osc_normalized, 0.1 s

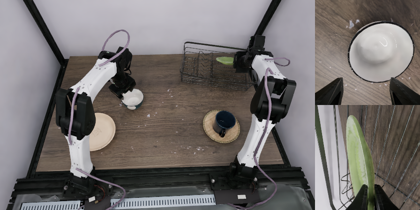R 554 -416 134, 63 1 -77, -77 3 -63, 6. L 384 150 129, 10 -9 -99, 70 -70 13, 50. Camera -152 34 860, 54 -3 -84, -5 -100 1

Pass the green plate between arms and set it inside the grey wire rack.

[0.004, 0.001, -0.018, -0.001, 0.001, -0.006, 1.00, 0.000, 0.003, 0.000, 0.000, 0.000, 0.000, -0.14]
